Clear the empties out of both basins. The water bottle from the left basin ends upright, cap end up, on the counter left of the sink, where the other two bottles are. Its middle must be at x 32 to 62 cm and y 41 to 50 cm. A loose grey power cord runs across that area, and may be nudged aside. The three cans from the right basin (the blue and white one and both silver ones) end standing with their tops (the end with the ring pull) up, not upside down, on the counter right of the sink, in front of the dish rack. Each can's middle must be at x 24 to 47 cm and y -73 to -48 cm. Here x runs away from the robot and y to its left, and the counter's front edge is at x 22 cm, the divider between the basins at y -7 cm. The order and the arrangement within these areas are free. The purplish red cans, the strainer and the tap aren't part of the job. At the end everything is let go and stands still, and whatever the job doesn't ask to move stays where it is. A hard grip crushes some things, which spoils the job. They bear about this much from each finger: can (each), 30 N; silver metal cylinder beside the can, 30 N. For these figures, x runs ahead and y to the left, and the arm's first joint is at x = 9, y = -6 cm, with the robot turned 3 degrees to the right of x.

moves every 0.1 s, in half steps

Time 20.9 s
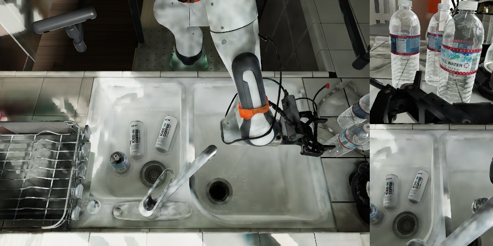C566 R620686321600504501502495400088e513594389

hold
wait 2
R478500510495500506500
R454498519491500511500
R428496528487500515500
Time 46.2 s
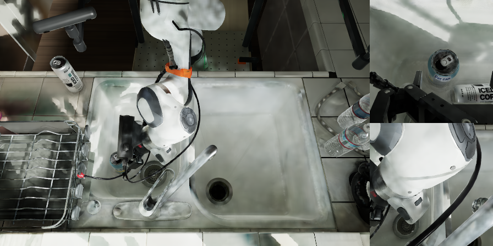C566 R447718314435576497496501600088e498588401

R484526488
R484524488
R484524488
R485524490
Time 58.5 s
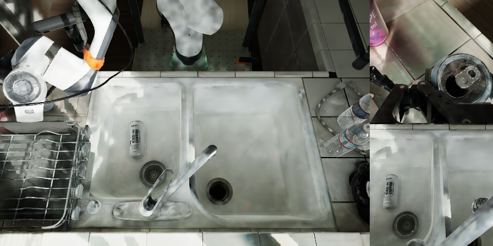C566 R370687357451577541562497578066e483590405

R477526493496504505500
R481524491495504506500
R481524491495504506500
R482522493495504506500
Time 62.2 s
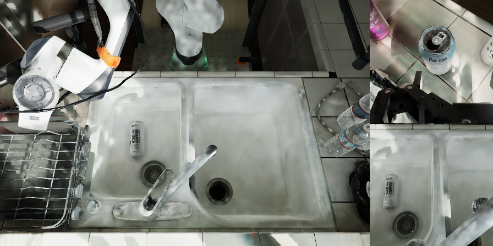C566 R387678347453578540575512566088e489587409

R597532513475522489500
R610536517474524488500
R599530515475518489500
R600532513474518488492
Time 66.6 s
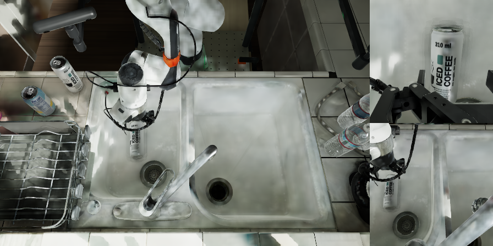C566 R452737347486599496599515509080e494585414

hold
R496498499
R496496499
R496496499
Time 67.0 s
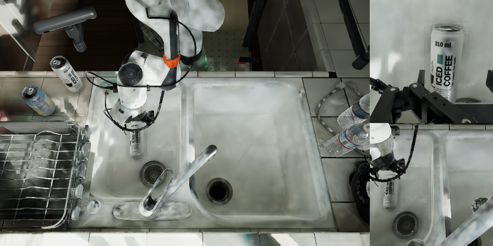C566 R452737347486599496599514509080e494585413

R497498500
hold
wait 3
R497524500
R493548499499502502500
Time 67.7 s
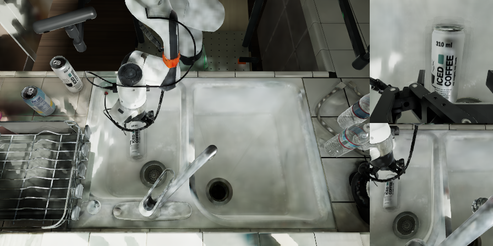C566 R451738347486599496599514509080e493585412

R488576495
R484598494
R485598492
R487598491
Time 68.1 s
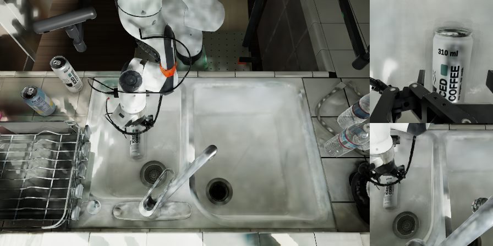C566 R449749347486599495599515509080e488590400

R486592488
R491574489
R495560490
R499536492
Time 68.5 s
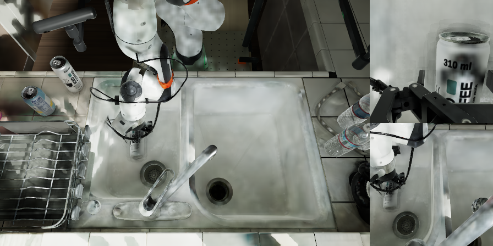C566 R447759346485599496598515509080e484597388

R502518494
R505506497
R507500498
R508498499
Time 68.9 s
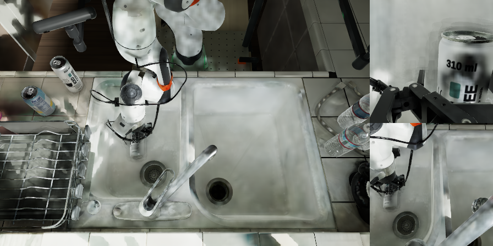C566 R447761346485599496598515509080e484599385

R508500499
R507500501498500499473
R504500501498500499473
R503500503498500499474
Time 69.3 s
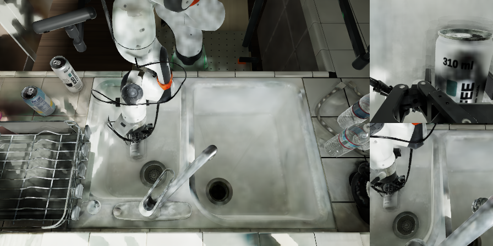C566 R448761345485599495598515509059e484599385

R502500504500500500488
R500500506
R500500506
R502500504
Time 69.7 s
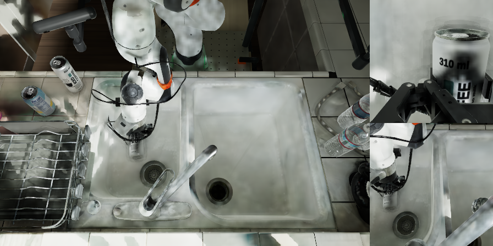C566 R448761345485599495598516509054e484599385

R502500504
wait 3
R501490498
R501480498
R500456500502498501500
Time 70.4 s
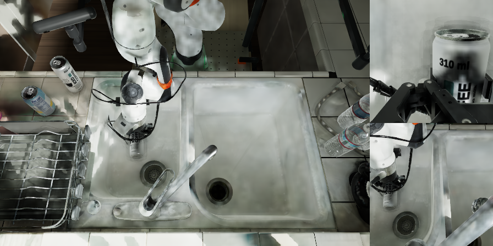C566 R448761346485599495598515508054e484599386

R497434500503496503500
R495406503507492504500
R492388506510488506500
R493394508512486508500
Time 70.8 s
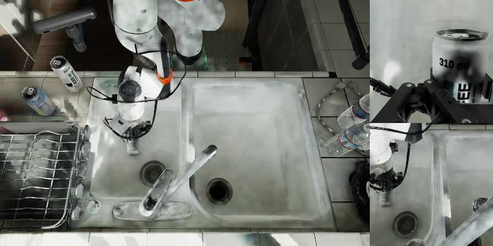C566 R446752345483598498598517511054e486593394

R498408509510486506500
R502438510507488504500
R505464507506492502500
R505482507504494501500
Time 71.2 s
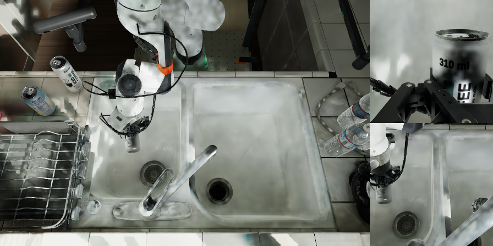C566 R445744346480598500597519515054e490588404

R505490504503494500500
R502490501
R500488500
R500488500
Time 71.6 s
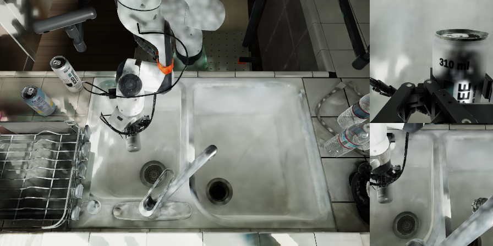C566 R446744347481598500597519517054e490588404

R501488498
R500492497
R501494498
hold
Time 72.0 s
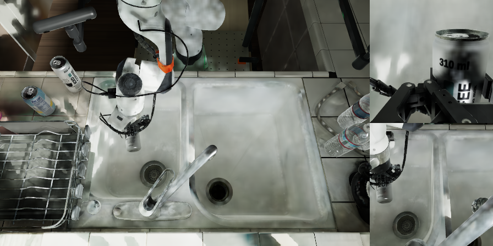C566 R446742346480598500596520518054e491587405

hold
hold
R502504501
hold
hold
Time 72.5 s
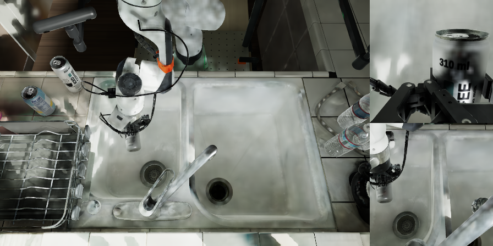C566 R446742347480598501596519518054e491587406

hold
hold
hold
R494480500506496502500
R490456502512490508500
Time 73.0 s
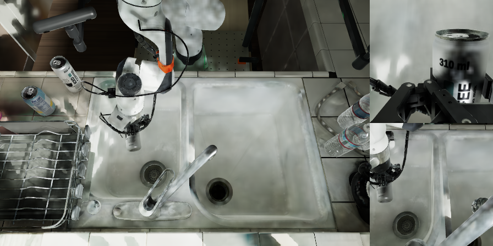C566 R446742347480598502596519519054e491587407

R479418506519482514500
R468384506526474522500
R458366509528468529500
R453362512526464534500
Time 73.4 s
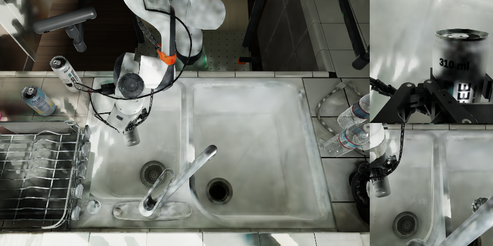C566 R443728350472595512592522533054e495584417

R450370515528464535500
R447378515527466536500
R441386512528466538500
R438390510528466541500
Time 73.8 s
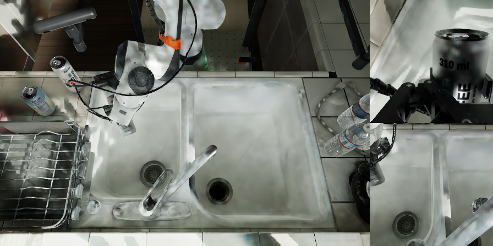C566 R438712354457588520581528551054e499582429

R434394506530466542500
R431398503530468542500
R428402501528468543500
R425404498528468543500
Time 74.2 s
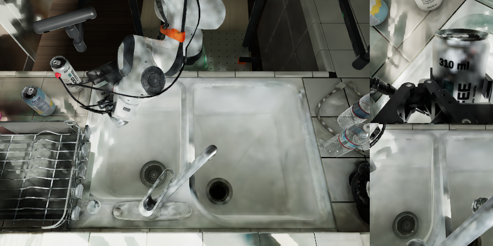C566 R431701356442577524569531566054e502582433

R422410495528468543500
R419412493530468542500
R416416490530470542500
R414420489531470543500
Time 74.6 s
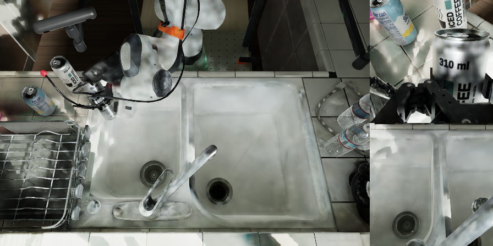C566 R421690358424560526550529582054e502582434

R411426486531470543500
R411434483533470542500
R411448481533470542500
R411460478534470540500
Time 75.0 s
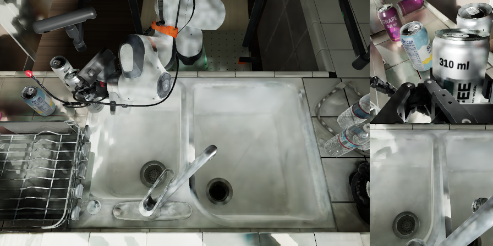C566 R410681359412541522534522591054e502582433

R410472475534470540500
R412480471535470539500
R416492469534472537500
R420500467532474536500
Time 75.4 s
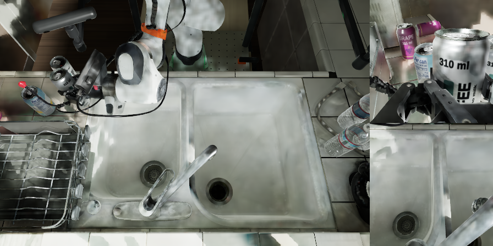C566 R399678358404522517519509598054e500582426

R431520466526478531500
R442532466517480526500
R451536465510484519500
R462534464504486514500
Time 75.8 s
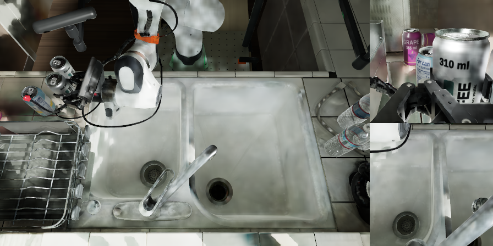C566 R394682358401511513513499599054e496584418

R469528465501488511500
R474524466498490509500
R477520469496490507500
R477518469493490508500
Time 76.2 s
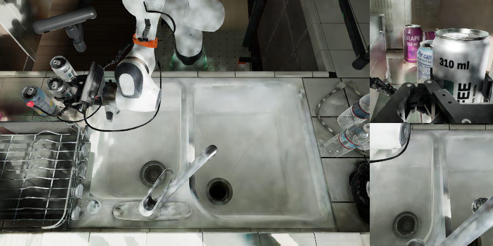C566 R393686357401510512512497599054e495585413

R477518469493490508500
R478520470495490506500
R479518469496490507500
R479512469496490507500
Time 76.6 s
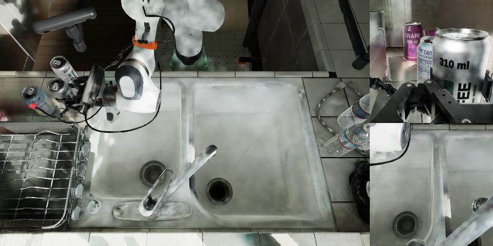C566 R393688357401510512512497599054e494585411

R479508469495490506500
R479506469495490506500
R481506470495490506500
R481506470495490506500
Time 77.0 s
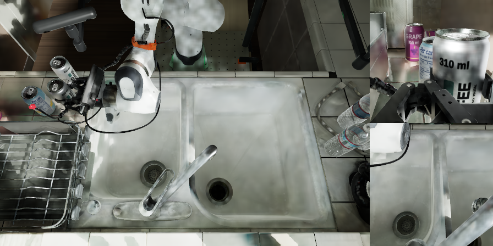C566 R392688357401509511511498599054e493586410

R483508474496492505500
R487508481497496503500
R495506488
R501504493
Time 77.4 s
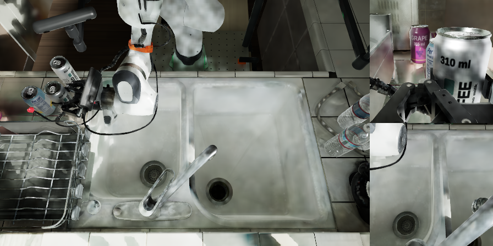C566 R389689354401507509509500600054e492587407

R504500495
R506500500
R503498503
R505498504
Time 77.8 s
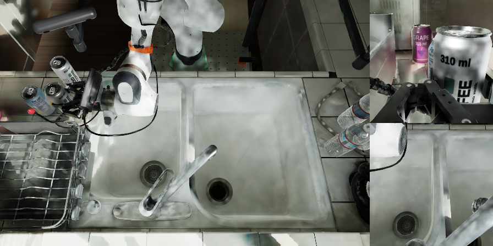C566 R390689353401507508508500600054e492587406

R503498505
R503498505
R503498505
R503498505
R503498505
R503498505
R503498505
R503498503
R503496503
R502496501
R502496501
R502496501500500500534
R502496501500500500534
R500496500500500500534
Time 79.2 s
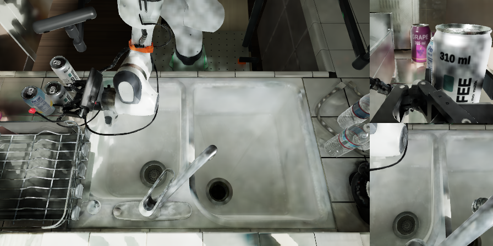C566 R390689354401507508508500600071e492587407

R500496500500500500522
R498498499500500500510
R498498499
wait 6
R510496498
R521492497
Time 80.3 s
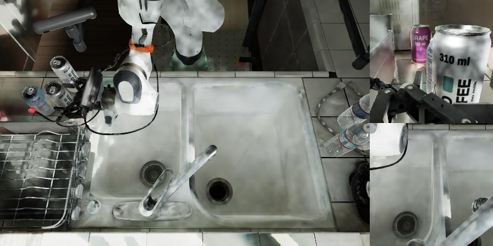C566 R390688354401507508508500600088e492586407

R544482498
R560478502
R564476506
R563476513
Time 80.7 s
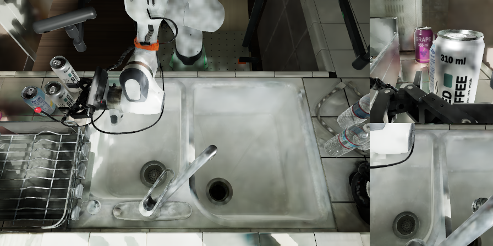C566 R396686352400507506506501600088e495585411

R555480516
R545484518
R538488517
R534492516
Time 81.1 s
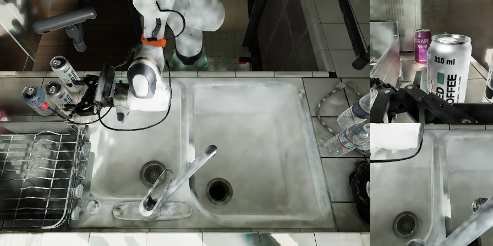C566 R401684353400506506506501600088e497584415

R529494512
R528494511
R526494512
R528494514
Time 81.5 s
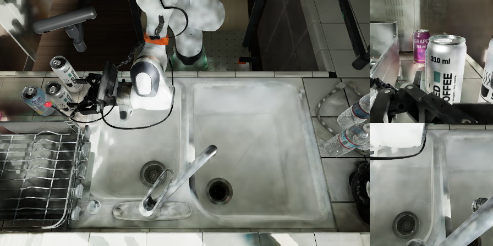C566 R403683354400506506506501600088e498584417

R526494512
R522496511
R518496507
R515498508
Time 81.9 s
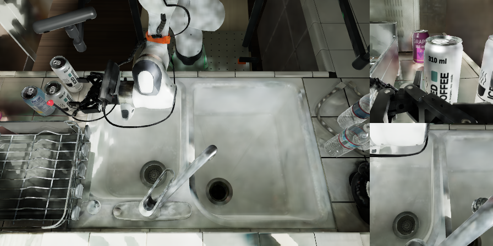C566 R405682355400506506506501600088e499583418

R513498506
R513500506
R513498503
R509498502
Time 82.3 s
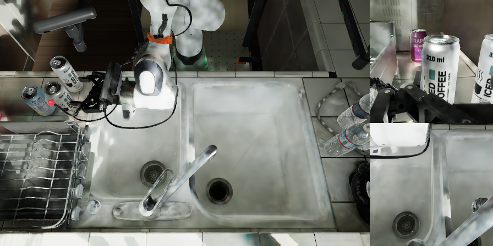C566 R406682356401507508508500600088e500583418

hold
hold
hold
hold
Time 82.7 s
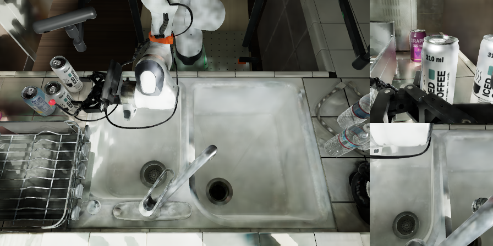C566 R407682356401507508508500600088e500583419

hold
hold
hold
hold
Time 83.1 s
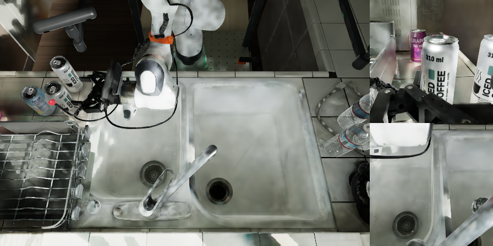C566 R407682356401507508508500600088e500583419

hold
hold
hold
hold
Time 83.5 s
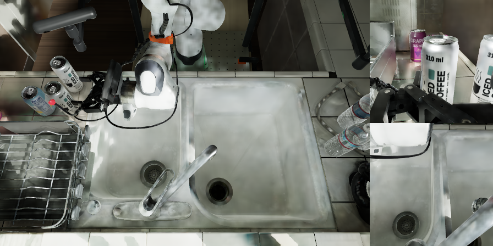C566 R407682356401507508508500600088e500583419

hold
hold
hold
hold
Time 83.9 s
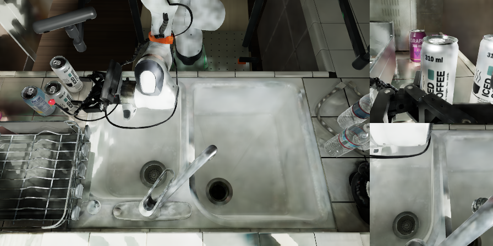C566 R407682356401507508508500600088e500583419

done
